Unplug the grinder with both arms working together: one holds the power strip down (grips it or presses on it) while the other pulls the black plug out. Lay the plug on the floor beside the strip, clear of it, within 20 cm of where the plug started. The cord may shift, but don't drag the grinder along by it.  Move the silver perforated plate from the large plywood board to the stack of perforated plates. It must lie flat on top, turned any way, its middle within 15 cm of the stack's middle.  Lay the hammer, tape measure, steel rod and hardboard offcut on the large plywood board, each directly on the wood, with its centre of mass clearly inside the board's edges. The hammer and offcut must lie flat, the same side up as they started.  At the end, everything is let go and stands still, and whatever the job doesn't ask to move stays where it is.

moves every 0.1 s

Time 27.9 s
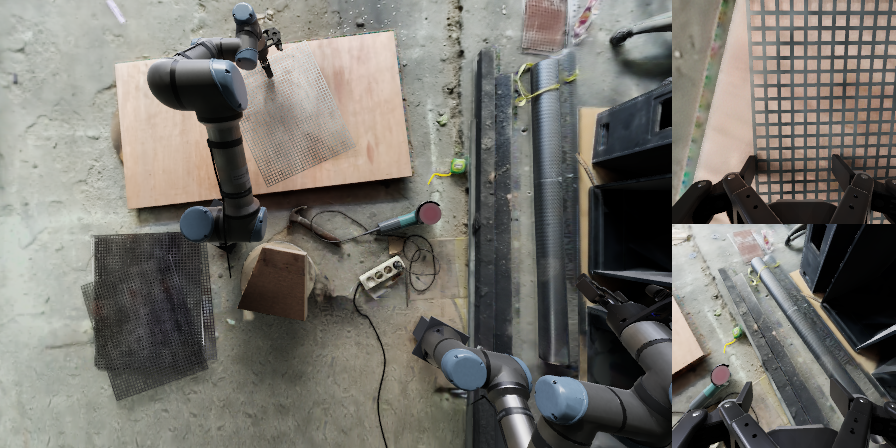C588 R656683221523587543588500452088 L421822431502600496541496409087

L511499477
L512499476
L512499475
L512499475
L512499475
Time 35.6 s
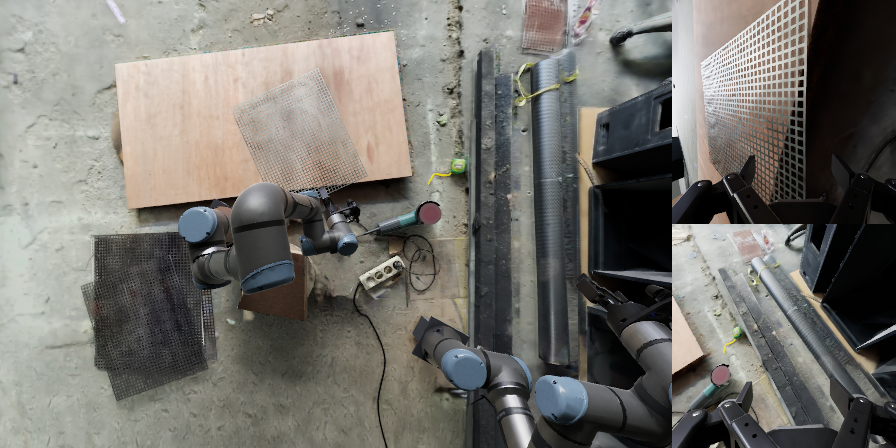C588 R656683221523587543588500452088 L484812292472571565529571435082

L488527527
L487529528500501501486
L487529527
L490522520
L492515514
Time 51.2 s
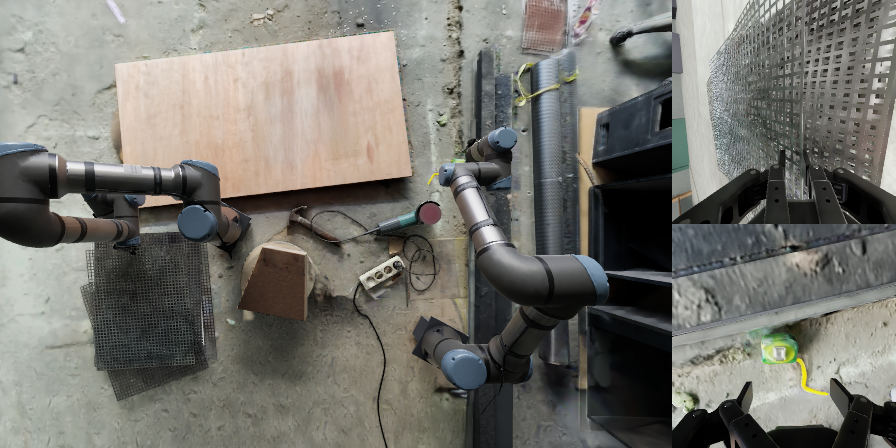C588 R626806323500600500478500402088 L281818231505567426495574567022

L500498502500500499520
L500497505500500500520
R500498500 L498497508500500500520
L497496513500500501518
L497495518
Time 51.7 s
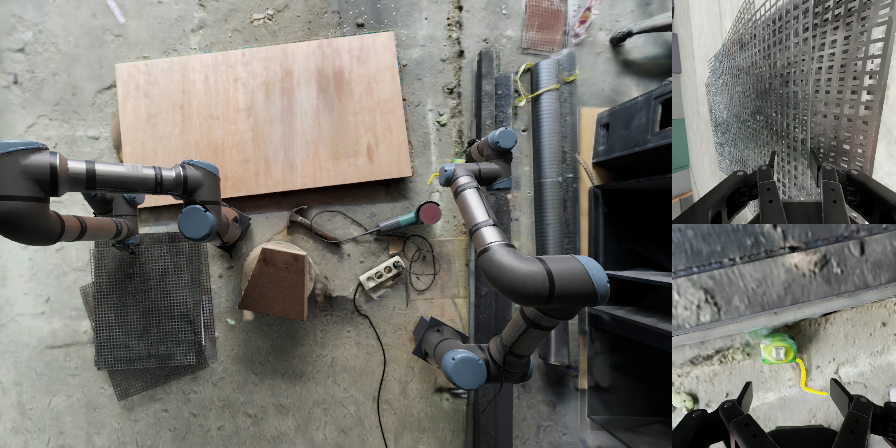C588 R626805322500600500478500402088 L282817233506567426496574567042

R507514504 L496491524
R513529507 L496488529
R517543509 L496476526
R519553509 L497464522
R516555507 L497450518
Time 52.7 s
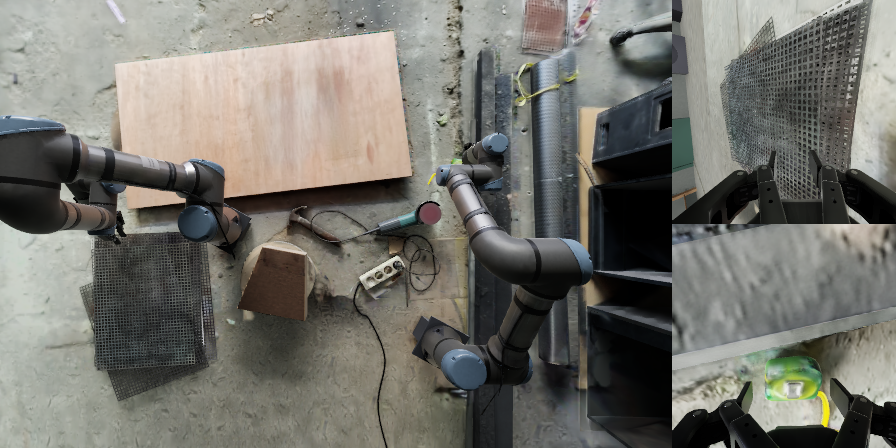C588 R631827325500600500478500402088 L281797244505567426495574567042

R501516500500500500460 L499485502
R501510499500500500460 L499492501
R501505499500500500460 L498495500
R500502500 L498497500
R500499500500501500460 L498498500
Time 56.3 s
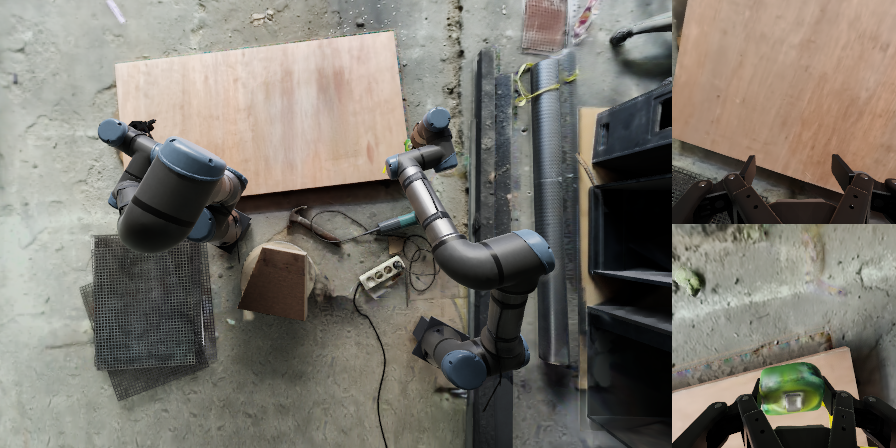C588 R572805339500600500489500401066 L344781320498600497593503538087

R433509512499497500490 L613497563504552496500
R447512508 L609498557502550498500
R460516505 L593498547501543499500
R468519503 L578499539501536500500
R474522502 L554499527501525500500
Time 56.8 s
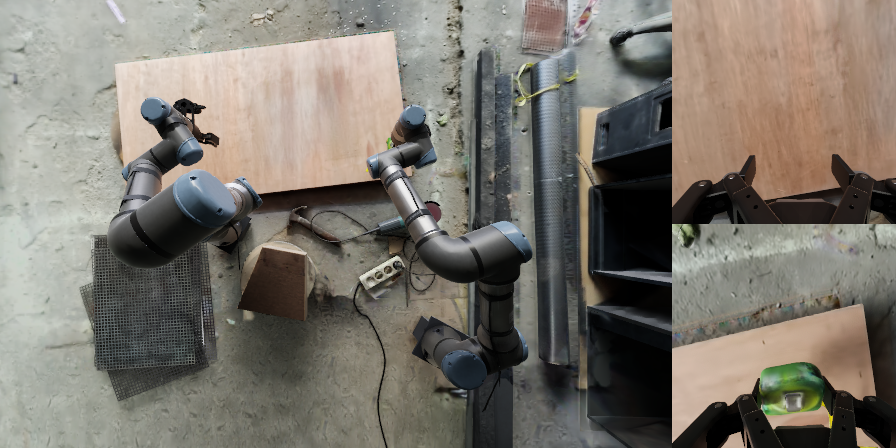C588 R557810342500600500491500400066 L374781336500600500600500490087

R477523501 L534499517500516500500
R483517501 L518499510500508500500
R488511500 L509499505500504500500
R493505500 L504499503
R496500499 L501499502
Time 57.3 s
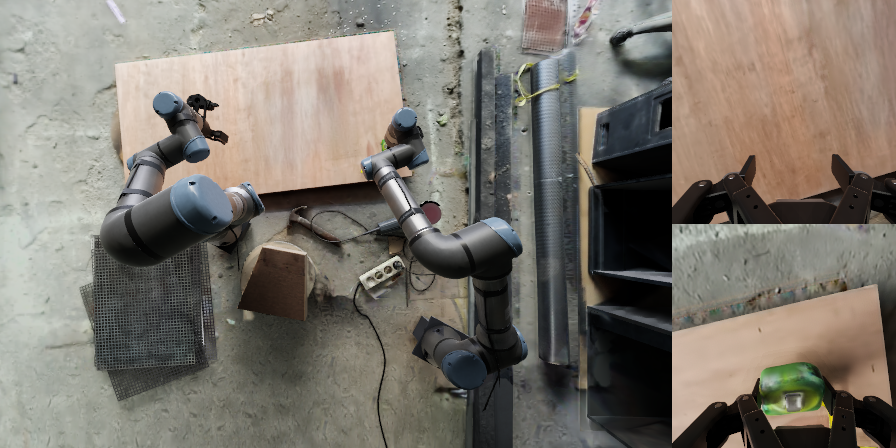C588 R552816342500600499491499400066 L381781340500600500598500480087

R497498499
R498497500
R498497500
R499497500
R499497500
R500497500
R500497500
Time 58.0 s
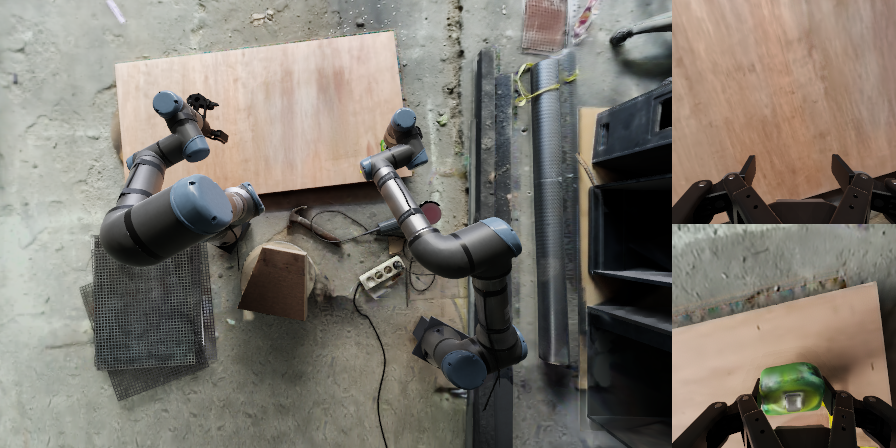C588 R552815342500600499491499400066 L380781340500600500598500480087

R500498501
R500499500
hold
hold
R501501500500500500522 L517501494500507500500
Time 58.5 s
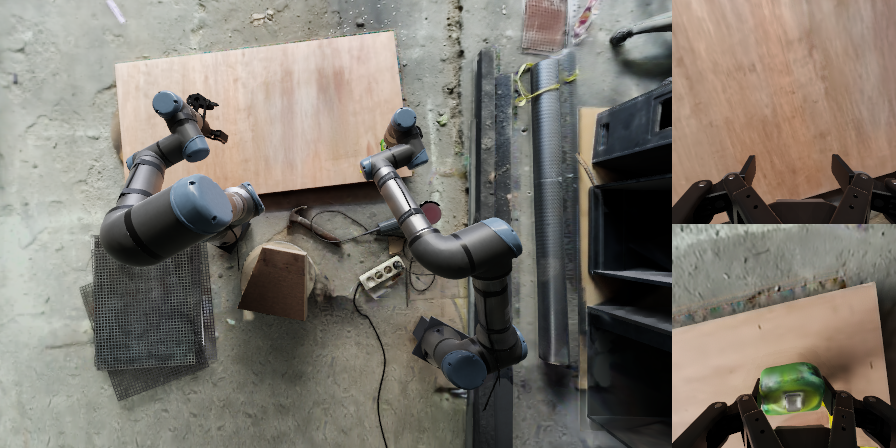C588 R552815342500600500491500400066 L380781340500600500598500480087

R501500500500500500522 L532501489500514500500
R501499500500500500522 L558501481500525500500
R500498500500500500522 L579500474500534500500
R500482499500499500520 L596501466500542500500
R501466498 L607502461500548500500
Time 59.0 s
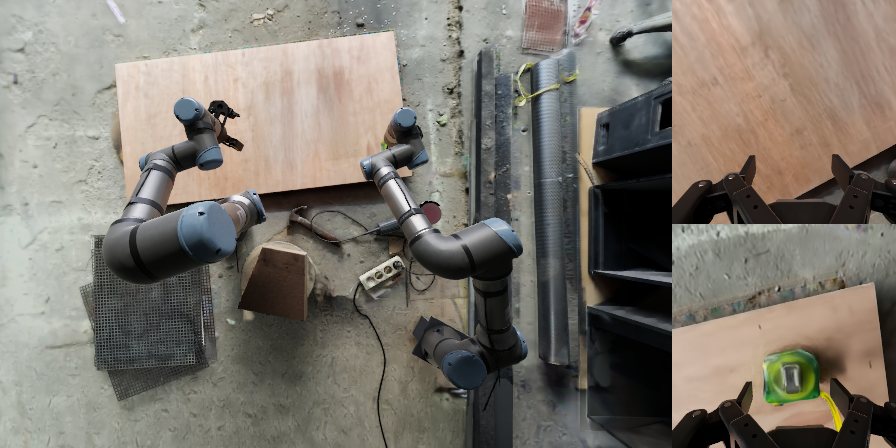C588 R552813342500600500491500400088 L398781335500600500589500455087

R502451481500490500500 L611505452500552500500
R503441465500482500500 L612509444500555500500
R504452443500471500500 L604514436500555500500
R505467427500463500500 L597518430500555500500
R506483416501458500500 L584523423500553500500
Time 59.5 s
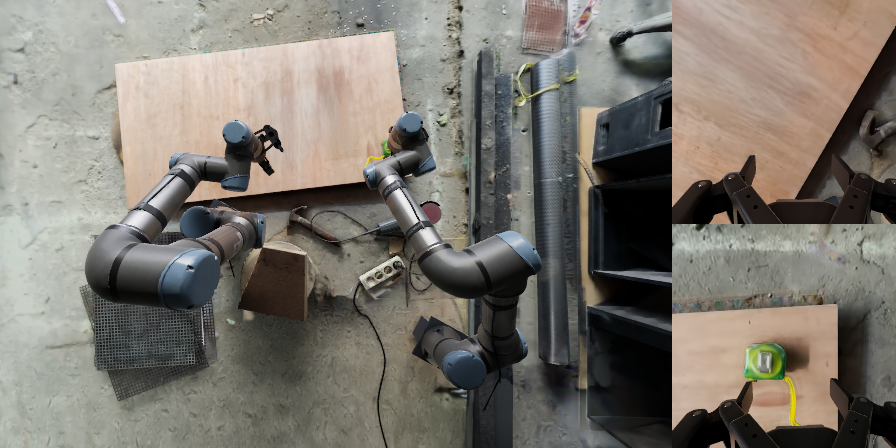C588 R552799330500600500512500401088 L431784318500600500551500414087

R507495409500454500500 L575527419500552500500
R508502406500453500500 L563532414500550500500
R508505404500452500500 L554535411500548500500
R508507404500452500500 L545538408500546500500
R508507404500451500500 L539540406500545500500
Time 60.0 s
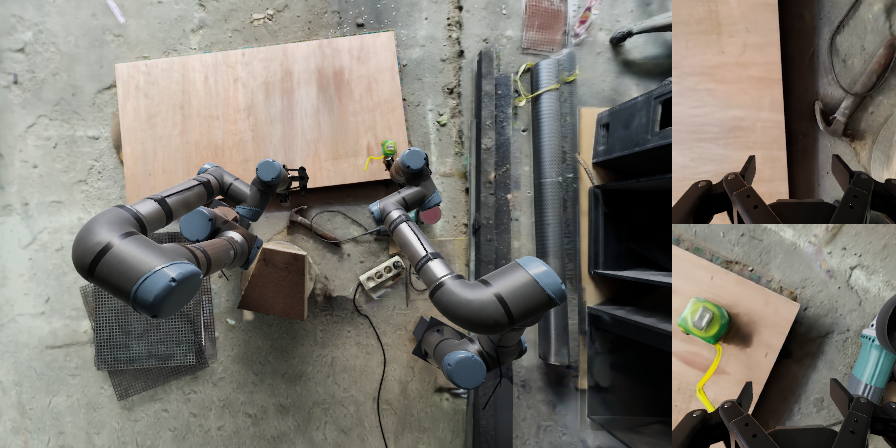C588 R555799302500600500557500418088 L450793293500600500502500400087

R508508404500451500500 L534540407500543500500
R508508404500451500500 L531540408500542500500
R508509403500451500500 L526535420500537500500
R509509402501452500500 L521530431500531500500
R511514400501455500500 L514521452500522500500
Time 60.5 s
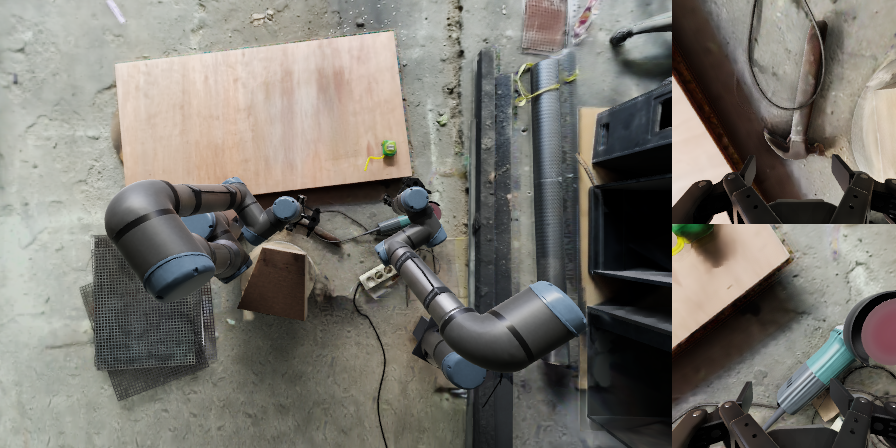C588 R557802273500600500590500456088 L459804268500600500462500407087

R514519398501458500500 L508513469500514500500
R518527401500467500500 L505507484500508500500
R521533405500474500500 L503503492500504500500
R521533419500483500500 L502502497
R519532433500490500500 L502501498
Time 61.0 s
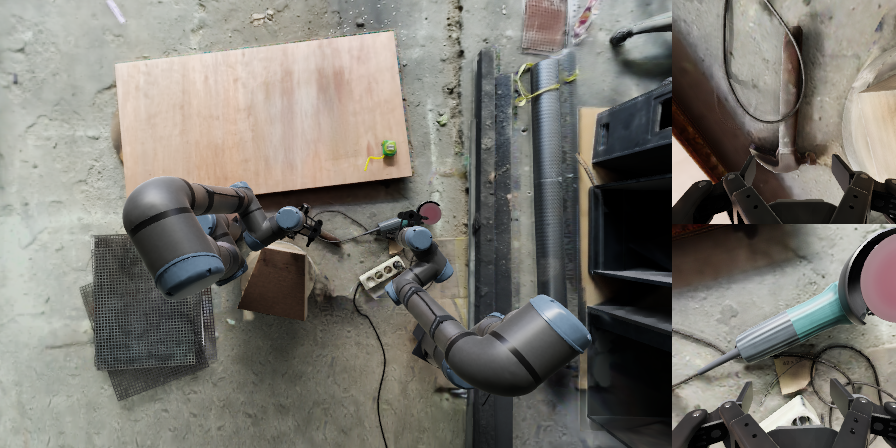C588 R562810245500600500599500488088 L461807262500600500454500411087

R514523454500495500500
R510516471
R506509484
R503505492
R501503496
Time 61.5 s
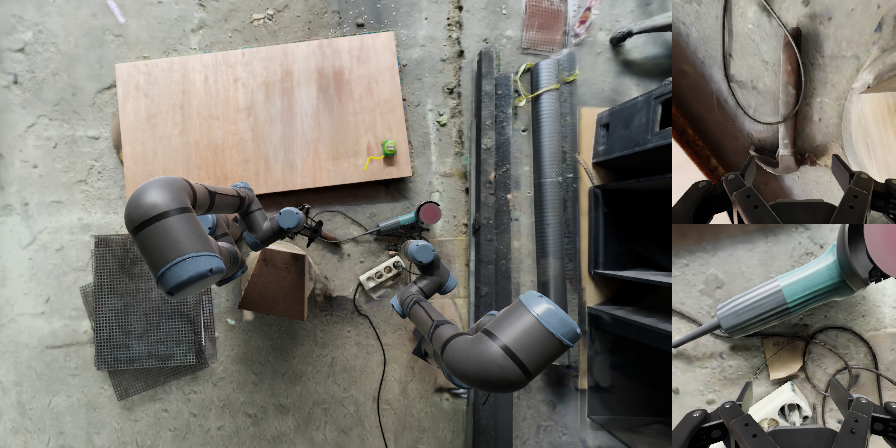C588 R564814236500600500600500491088 L461807262500600500453500412087

R501502498
hold
hold
hold
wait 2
L498514501500502500467
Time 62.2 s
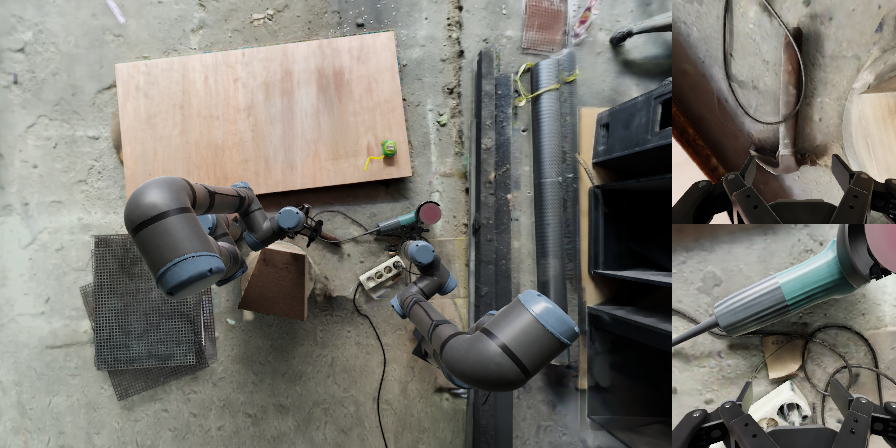C588 R565815235500600500600500491088 L461807262500600500454500411087

L497529501500504500467
L496542501500505500467
L496551501500506500490
L496552501500505500478
L497551500500504500491
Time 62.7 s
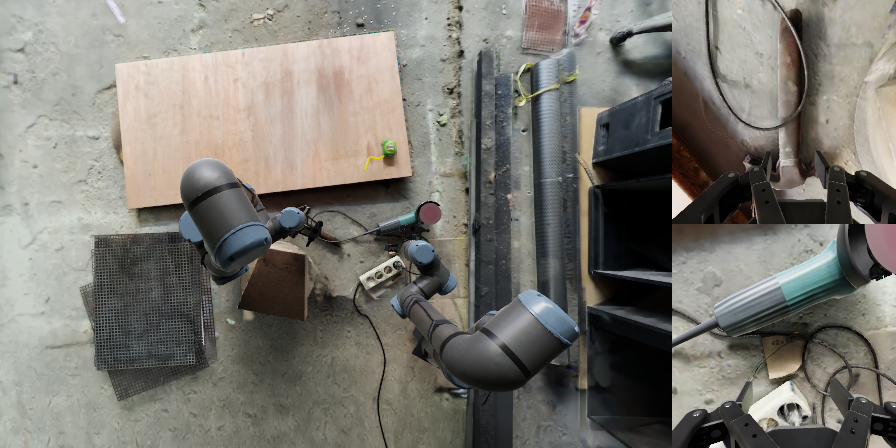C588 R565815235500600500600500491088 L460818262500600500450500414054

L498549500
L499547500
L499535500
L499524500
L500513500500500500460
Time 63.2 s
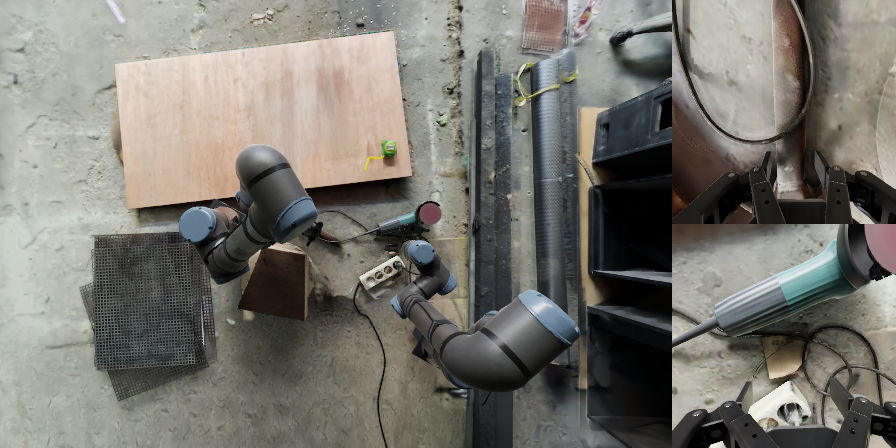C588 R565815235500600500600500491088 L460830262500600500448500414054

L500507500500500500460
L500503500500500500460
hold
L500501500500500500460
L500501499500500500466
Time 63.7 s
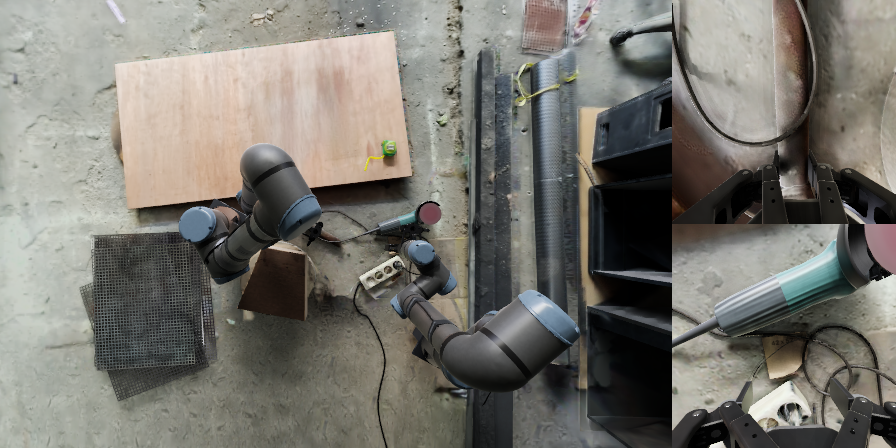C588 R565814235500600500600500491088 L460832262500600500448500414033

L499498498500500500466
L499498498500500500466
L499498499
L499498499
L500498499
L500498499
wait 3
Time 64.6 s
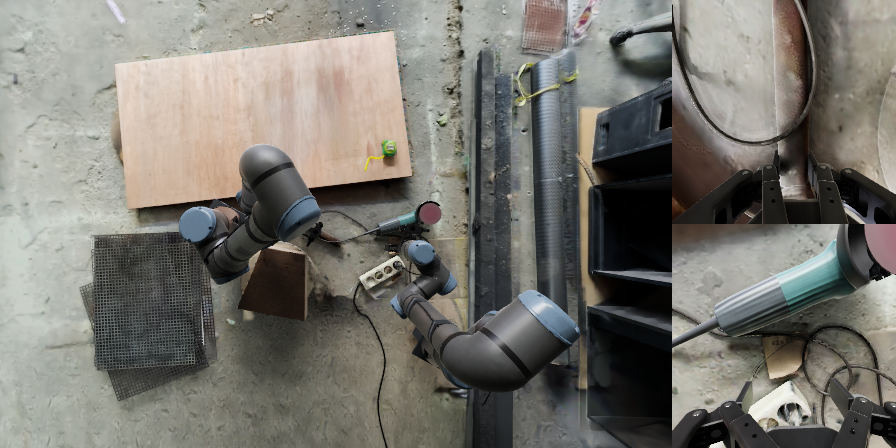C588 R565814235500600500600500491088 L460831262500600500448500414033

hold
hold
L494491504503500504490
L489482508505501508490
L482469513510501515490
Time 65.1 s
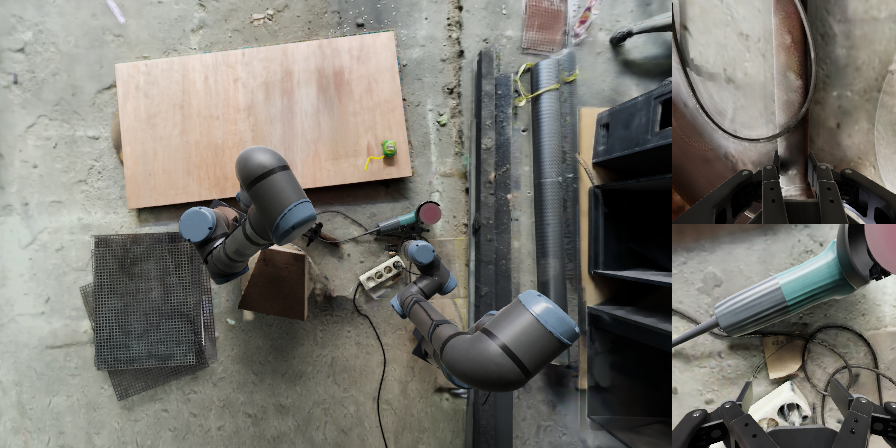C588 R565814235500600500600500491088 L459829262497600501448500414033

L478458516513501521490
L472452521515501524490
L467448525517501526490
L457453532515502523490
L449459537513502520490
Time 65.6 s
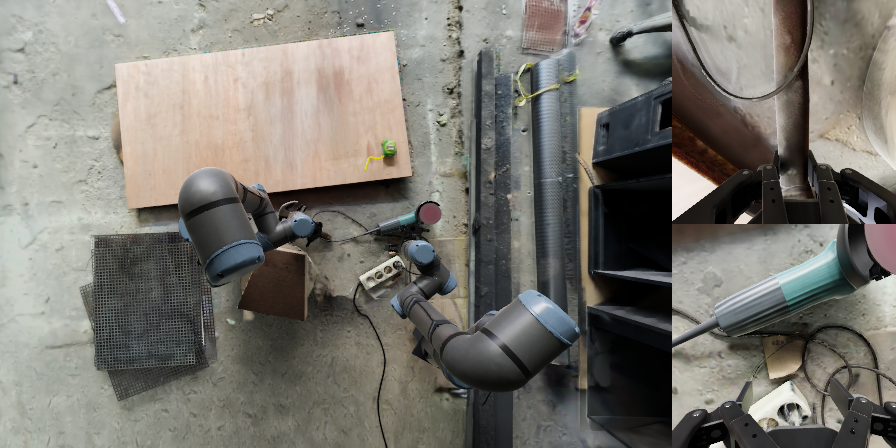C588 R565814235500600500600500491088 L449816269474595516447500415033

L444459541513502520490
L441457543514502521490
L447444545510499515490
L453432545506495509490
L459437558500487497490
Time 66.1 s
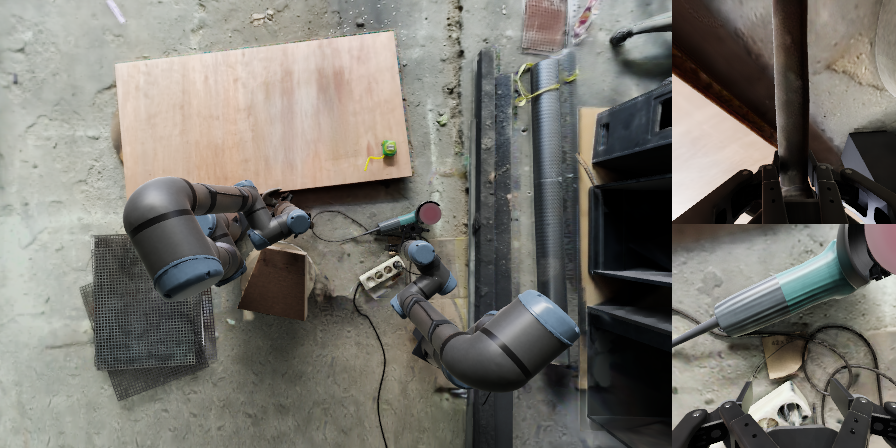C588 R565814235500600500600500491088 L434801282458587526448500415033

L462446569496480488490
L464472582495473480490
L465494591494468475490
L466512598495465472490
L466522602495464470490
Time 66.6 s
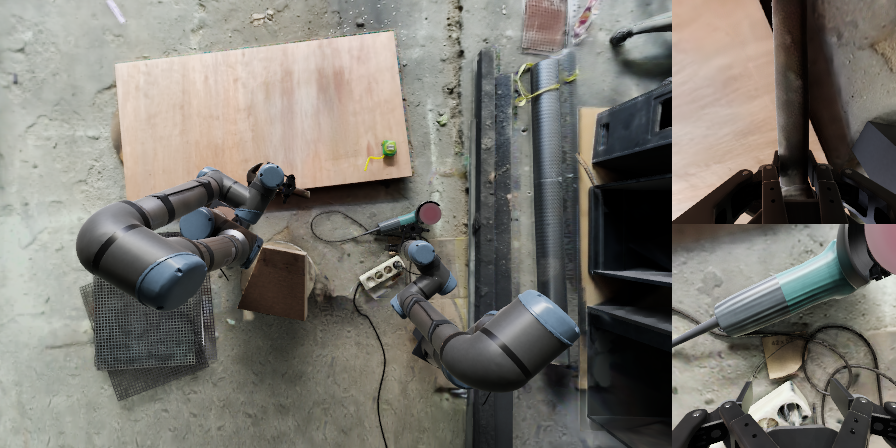C588 R565814235500600500600500491088 L424794305471595510474502403033

L467528599496466472490
L468530595497468473490
L472531579498474479490
L477530563499480484490
L482530547499486489490
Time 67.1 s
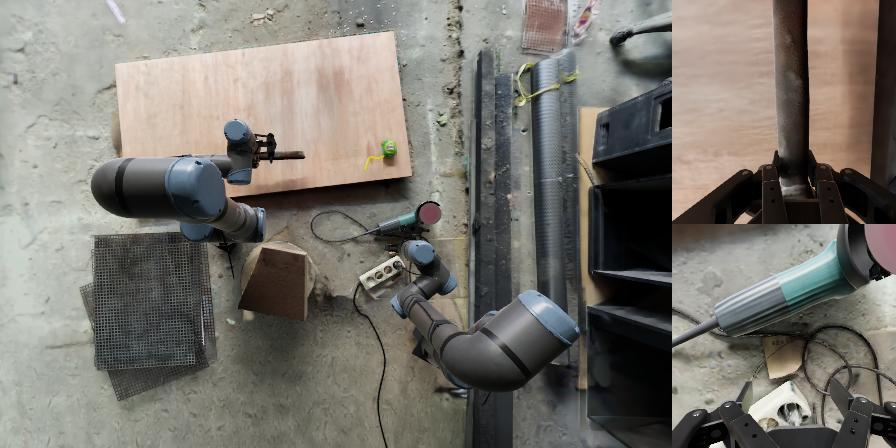C588 R565814235500600500600500491088 L416802331494600501505501400033

L486530536499491492490
L488531528499494495490
L490532523500496497490
L491533519
L491534517
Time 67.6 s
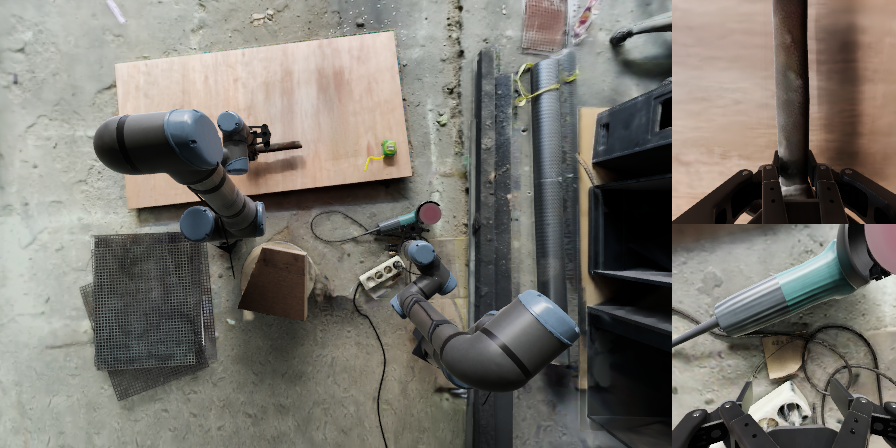C588 R565814235500600500600500491088 L412811339500600500512500401033

L494526512
L495518508
L497511505
L498505503
L499503503
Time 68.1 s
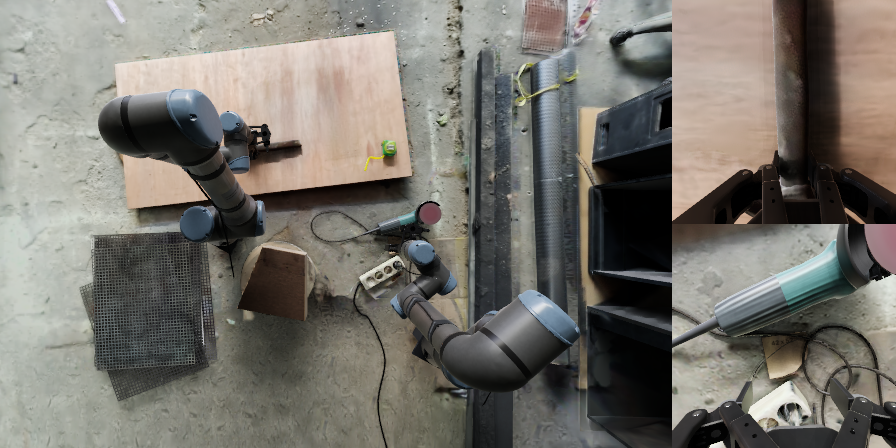C588 R565814235500600500600500491088 L411817341500600500512500401033

L499501502
L499501502
hold
hold
hold
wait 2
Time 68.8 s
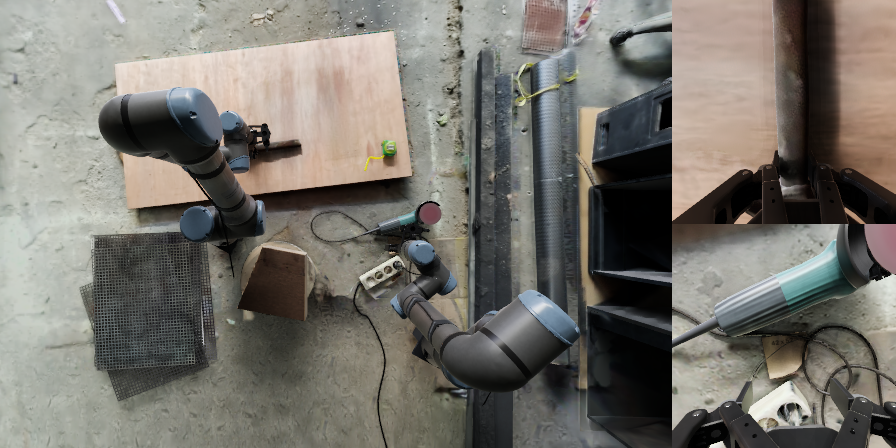C588 R565814235500600500600500491088 L411817342500600500512500401033

L500499500500500500521
L500499500500500500521
L500498500500500500521
L500497500500500500521
L501482499500500500520
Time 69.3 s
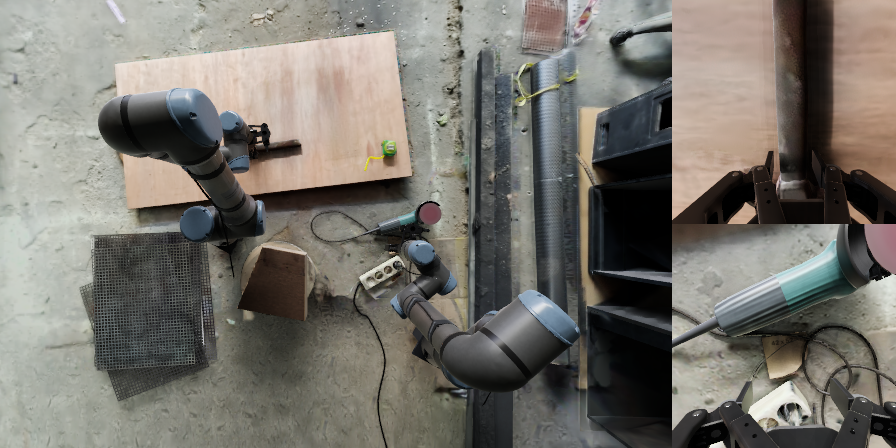C588 R565814235500600500600500491088 L411817342500600501512500401051

L501468499500500500506
R493511504500499500500 L507448491499499500533
R486523508 L514434484499497500533
R479534512500498500500 L528432469499494500533
R474543515 L539435456500492500533
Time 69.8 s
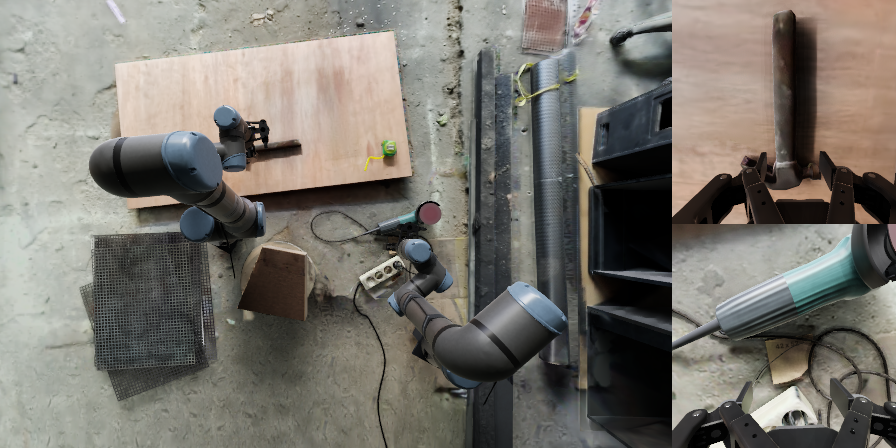C588 R562819237500600500600500492088 L414801339500600500515500401071

R477542514500498500500 L549444444500489500523
R480539512 L556451435500488500509
R486534508 L557458433500487500500
R491529505 L557462433500487500500
R495527503 L550468441500488500500
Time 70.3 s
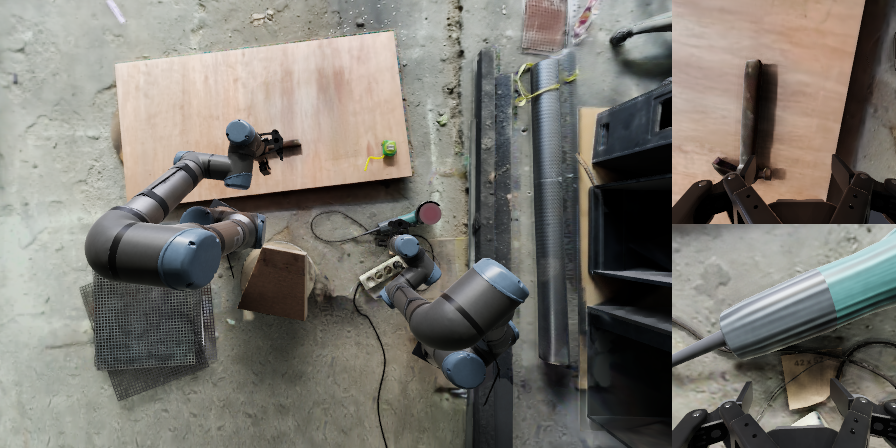C588 R557830240500600500600500493088 L430786321500600501526500404087

R497525502 L543474449499490500500
R498519501 L529482464499493500500
R499512501 L518488478500496500500
R499507501 L510494487
R499503501 L505497494
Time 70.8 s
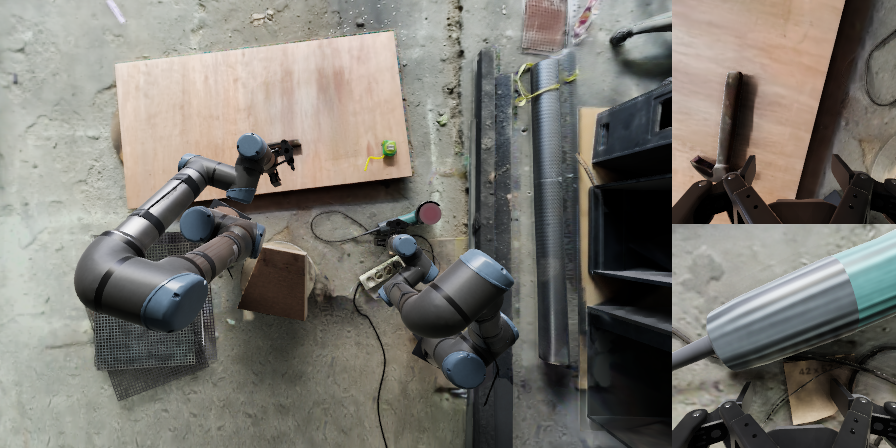C588 R556835240500600500600500494088 L439781311500600500533500406087

L502499497
L501500498
hold
hold
R500501500
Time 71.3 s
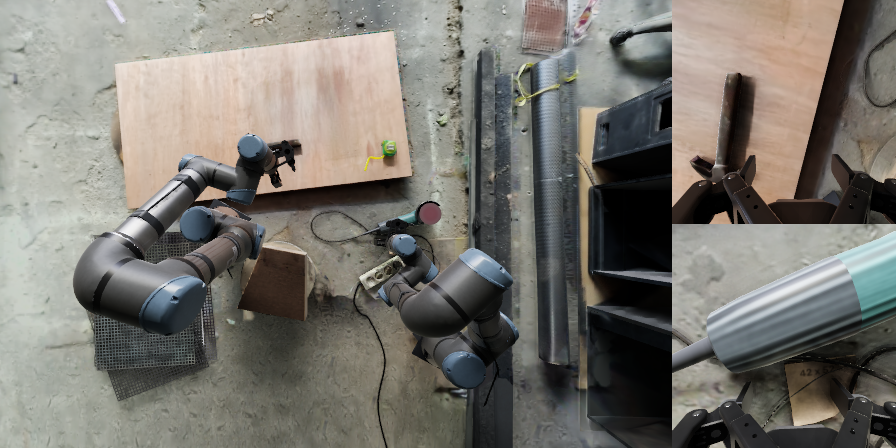C588 R556836240500600500600500494088 L439781310500600500533500406087

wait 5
R501500500
R502499500
R508499501500496500500
R514499502500493500500
R520499504500490500500
R524500504500489500500
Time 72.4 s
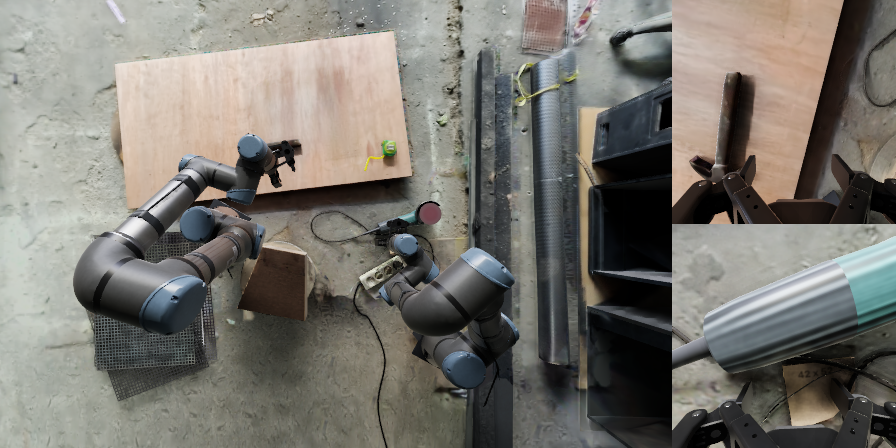C588 R557836241499600500600501497088 L439781310500600500533500406087

R500500500500500500500
hold
R495499498
R495499498
R497499499
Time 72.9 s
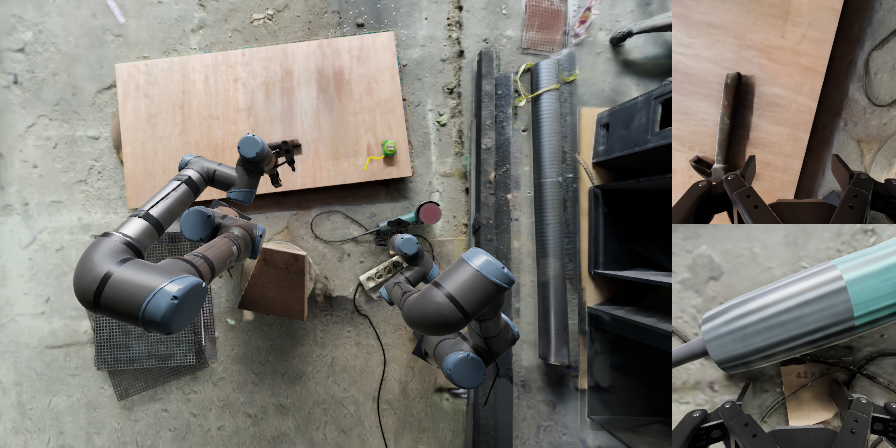C588 R558836241500600500600501497088 L439781310500600500533500406087

hold
hold
hold
hold
hold
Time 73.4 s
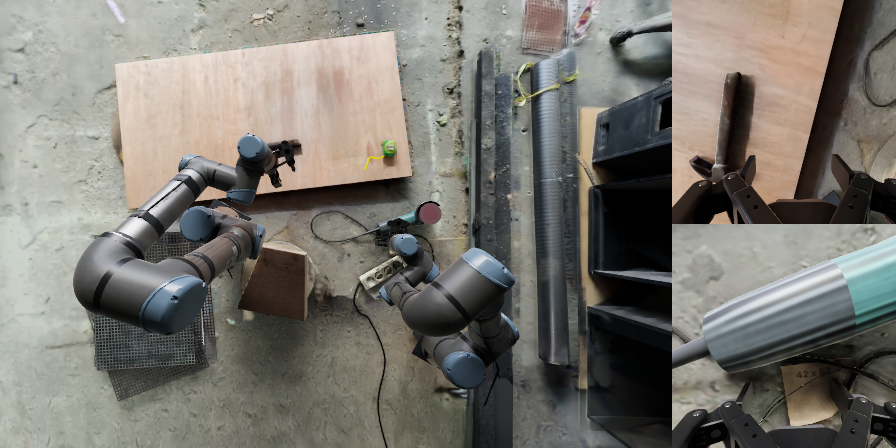C588 R557836241500600500600500497088 L439781310500600500533500406087

hold
hold
hold
R500499500
R500498500
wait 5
R502501499
R503502500
R507502500500497500500
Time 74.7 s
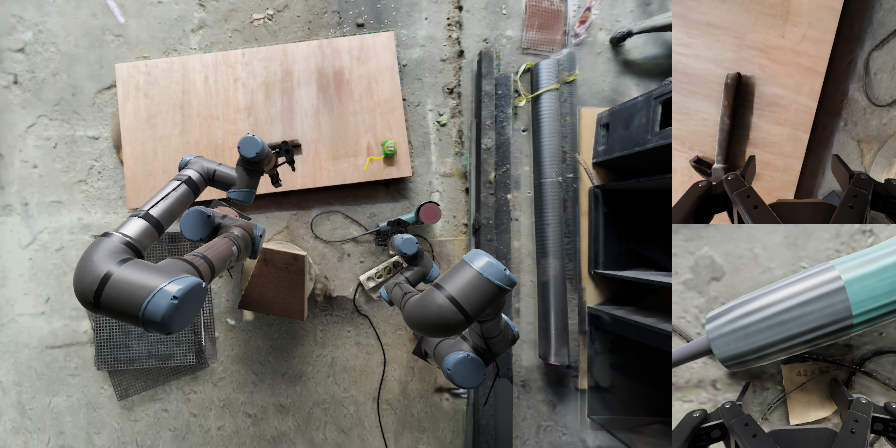C588 R557835241500600500600500497088 L439781310500600500533500406087

R511502501500496500500
R514502502500494500500
R516501502500493500500
R518501502500492500500
R518501502500492500500
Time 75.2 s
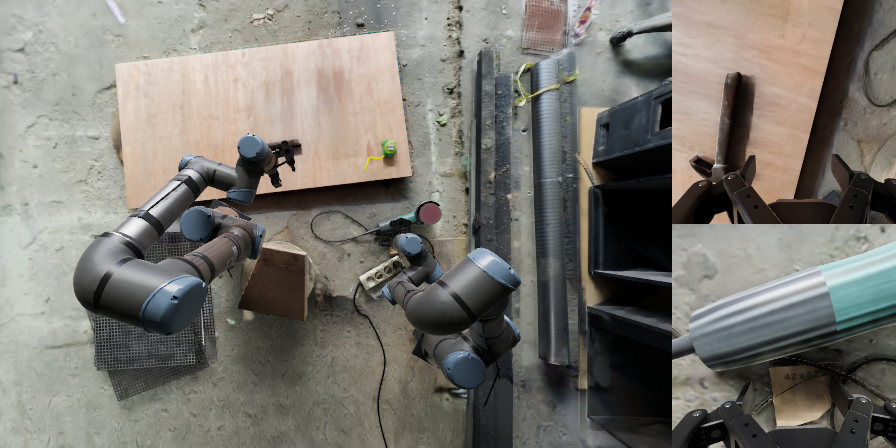C588 R561835241499600500600501503088 L439781310500600500533500406087

R519501502500492499500
R518501502500492499500
R514501502500494499500
R510501502500496500500
R506501501
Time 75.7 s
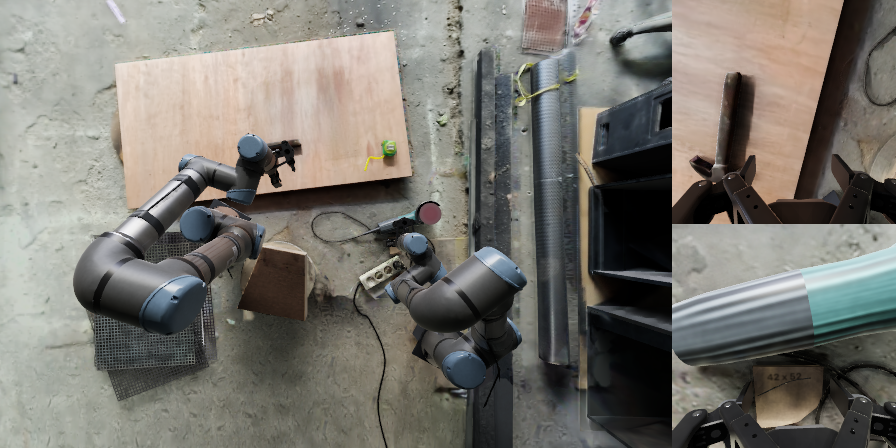C588 R566835242500600500599500510088 L439781310500600500533500406087

R503501501
R502500500
hold
hold
hold
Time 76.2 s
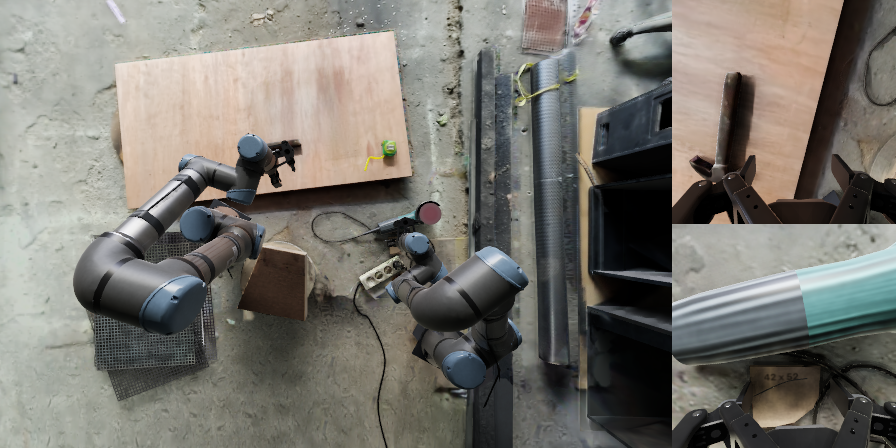C588 R567835242500600500599500511088 L439781310500600500533500406087

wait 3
R497496497499503500500
R495492494499505500500
R492492490498513500500
R489492487497520500500
R488495484496526500500
R487497482495530501500
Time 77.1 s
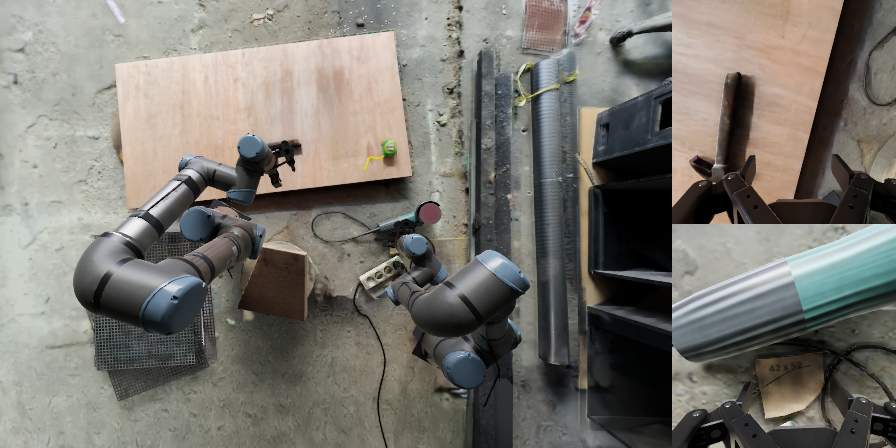C588 R565833239499600498600500496088 L439781310500600500533500406087

R486498482494531501500
R486499482494530501500
R488501485495525501500
R490504488496520500500
R494504493498513500500
